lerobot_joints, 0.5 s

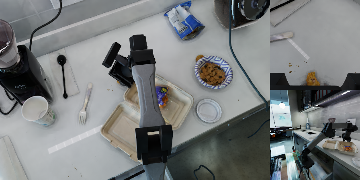R joints -21 143 142 -69 -31 -57, 518 -140 13, 46 38 -80, 65 -76 1, 40. Camera 153 1 776, 37 -19 -91, -46 -89 0
{"j1.pos": -21.3, "j2.pos": 143.2, "j3.pos": 142.1, "j4.pos": -69.5, "j5.pos": -31.5, "j6.pos": -56.7, "grip.pos": 54}

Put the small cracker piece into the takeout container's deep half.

{"j1.pos": -20.3, "j2.pos": 142.8, "j3.pos": 140.7, "j4.pos": -68.2, "j5.pos": -31.1, "j6.pos": -56.4, "grip.pos": 34}
